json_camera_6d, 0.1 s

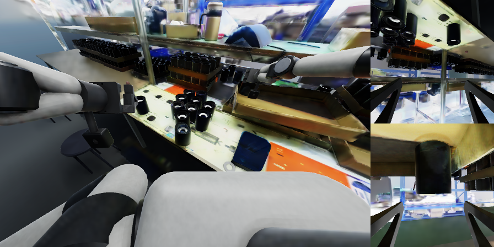R 401 -251 598, 33 -19 92, -92 -27 27, 87. L -193 -65 308, -1 -13 99, -100 2 -1, 89. Base. Camera 537, -1 -69 -72
{"right": {"position": [0.401, -0.251, 0.598], "rotation": [-0.198, 0.942, 0.269, -0.922, -0.272, 0.274], "gripper": 0.087}, "left": {"position": [-0.193, -0.065, 0.308], "rotation": [0.019, 0.992, 0.126, -1.000, 0.020, -0.012], "gripper": 0.089}, "base": [0.000, 0.000, 0.000]}

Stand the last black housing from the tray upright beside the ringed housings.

{"right": {"position": [0.413, -0.258, 0.623], "rotation": [-0.183, 0.937, 0.299, -0.921, -0.270, 0.281], "gripper": 0.088}, "left": {"position": [-0.193, -0.065, 0.308], "rotation": [0.019, 0.992, 0.126, -1.000, 0.020, -0.012], "gripper": 0.089}, "base": [0.000, 0.000, 0.000]}
